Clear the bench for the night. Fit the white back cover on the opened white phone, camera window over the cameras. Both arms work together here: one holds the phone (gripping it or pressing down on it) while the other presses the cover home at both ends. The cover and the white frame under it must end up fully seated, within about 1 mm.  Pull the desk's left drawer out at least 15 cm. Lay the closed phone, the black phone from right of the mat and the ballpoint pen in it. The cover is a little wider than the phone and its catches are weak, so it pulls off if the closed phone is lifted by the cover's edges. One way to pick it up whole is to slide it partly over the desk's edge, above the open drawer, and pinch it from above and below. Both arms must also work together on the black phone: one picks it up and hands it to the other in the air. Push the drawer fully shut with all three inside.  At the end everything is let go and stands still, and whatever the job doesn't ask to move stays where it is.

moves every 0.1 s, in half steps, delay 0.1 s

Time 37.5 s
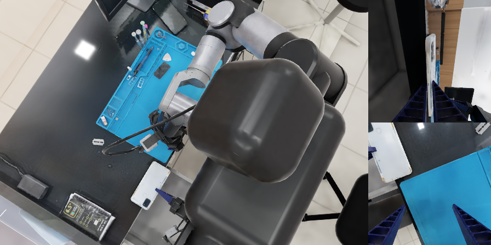C581 R478759284468592478440498580088e532687351 L472772239416517551485402509011e506706173

R506492542497514502500 L502492499
R509490557498520504500 L502486499
R511492572499524503500 L502480499
R509494539497514502500 L503482501
R507494543498514504500 L509484496
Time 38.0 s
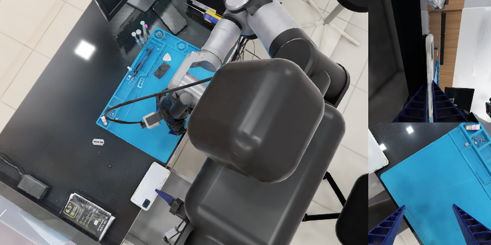C581 R480757297463591482453499588088e543684358 L472771239416518550484402510010e505705171

R510490558498518504500 L515482490500500500491
R511490572499522503500 L519480485
R507494543498514501500e539494512 L512482492
R507494543499514503500e542494508 L517488489502500499491
R510494558498522504500 L523492480499500496491
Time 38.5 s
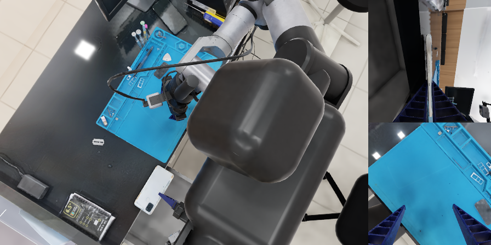C581 R482756312458590487468499595088e555679364 L475769235416521550482402511009e506703168

R511494572498524504500 L528494474498500494491
R507494543499514503500 L516492485
R507496543499516503500 L512500489498500497491
R507496558498522504500 L511508491494500492491
R509498571502524503500 L513514487492500488491
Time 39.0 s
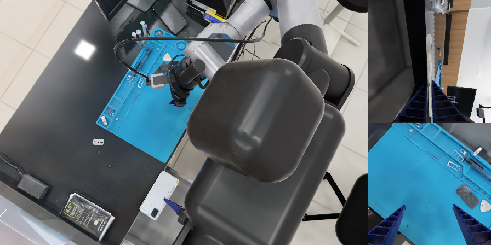C581 R484754326454588494486500599088e565675367 L480769230417526549478403513009e507700165

R509498568502526503500 L513522487492500484491
R509500568499528503500 L511528488491500482490
R507500565499524503500 L509526492493500486489
R507502565502526503500 L507526496491500487487
R508502569502528503500e528500496 L507528496490500485486
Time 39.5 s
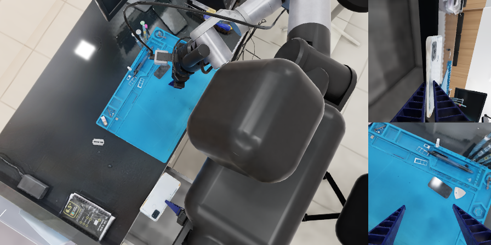C581 R486754344451587505510499600088e572670368 L481774228421539547467408520015e505698162

R508502559502524503500e523502495 L502520496494500487485
R508504562501526504500 L493508504496500491491
R506504568501528504500 L491514504495500489491
R508502562502524503500 L490508507497500492491
R505502559502524503500 L487512509496500493491
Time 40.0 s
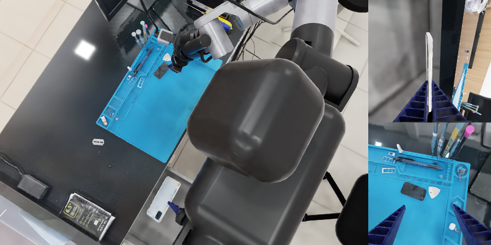C581 R488755359451585517532499595088e577669368 L483781226427553544455415527009e503696160

R506504568502528503500 L483518511493500490491
R505502559501522502500 L481512510496500493491
R507502558501522502500 L474516515498500494491
R506502568502528503500e506514494 L467526519496500491491
R507504560502524503500e504516492 L466518520497500495491
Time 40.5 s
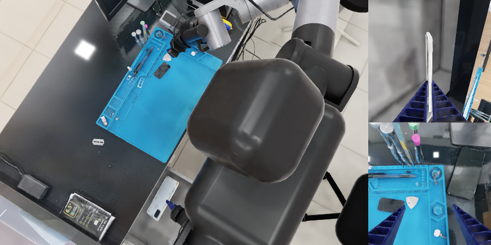C581 R490756376454584530554499584088e578669367 L480789227435564539445424533009e498696160

R506506556501524504500 L465514523499500498491
R506506563502528503500 L463520524498500497491
R505506559502524503500 L462516525
R500510548501518502500 L467510522501500502491
R496514541500514500500 L475508517500500500491
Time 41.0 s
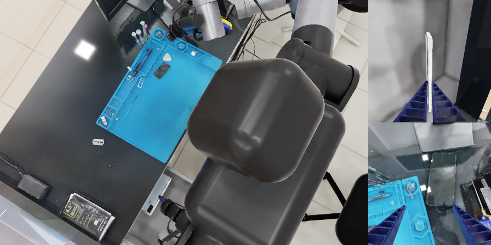C581 R492758391460582541571500570088e578673366 L473795231438569537441428536009e494698163

R494514530500510500500 L477504515
R497510524501508502500 L481502515501500502491
R498508518501506502500 L484502513
R498508516500504500500 L484500513499500503491
R496506512500504500500 L486498512
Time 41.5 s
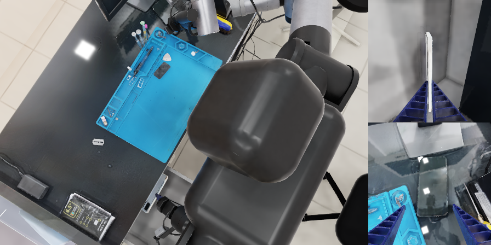C581 R491761398464582544577500564088e575675365 L470798233440571536439429537009e492699165

R497504509 L486496512
R497504509500504500500 L488498511
R497506509 L488498511501500502491
R497506509498504501500 L488496511
R499504506 L488494511
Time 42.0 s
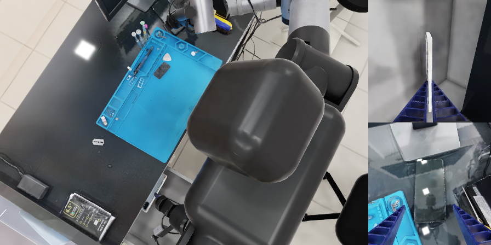C581 R491762401465582545579500561088e574676365 L469799233440572536439430537009e491699166

L490494507
R496500498 L490494507
R496500498 L490492507
L493492507
L493492507
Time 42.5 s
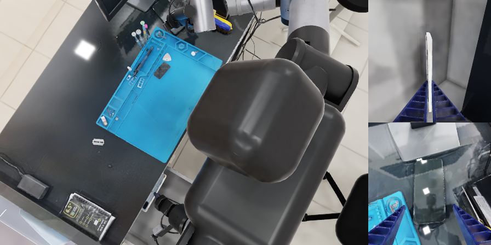C581 R491762401465582545580500560088e573677365 L469799234440572536439430537009e491699166

L494494506
L496496505
L498498504
hold
hold
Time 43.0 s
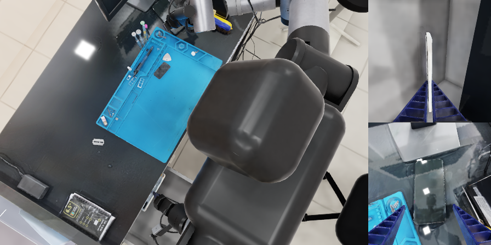C581 R491762401465582545580500561088e573677365 L468799234439571536440429537009e491699166

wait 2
R502528503 L498508501500500500504
R504558507 L498514501
R509558503501502497500 L497518499500500500507
R510544501 L497518499
R504522499500502500460 L498512501
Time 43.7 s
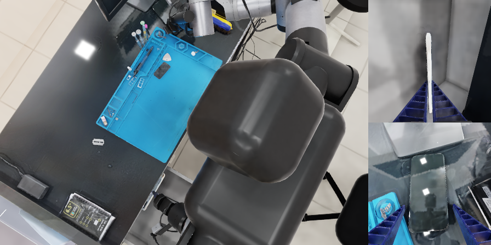C581 R491770403465582546580500560088e572681363 L467801235439570536440429536009e491701168

R504508499500502500460 L502506499
R504502499499500498460 L503504498
R504502499499500498460 L503504498
R504502499500500500460 L502504496
R504502499500500500460 L502504496
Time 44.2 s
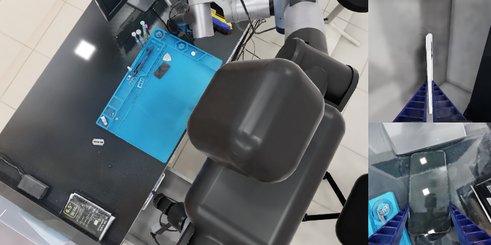C581 R491772403465582546580500560073e571682362 L467802235439570537440429536010e491701168

R505476497 L507508496499500498514
R507450496 L510514493499500498507
R508446476501496502490 L510514493499500498511
R517460450501492502490 L512512492499500498506
R526474437500490500490 L511510495
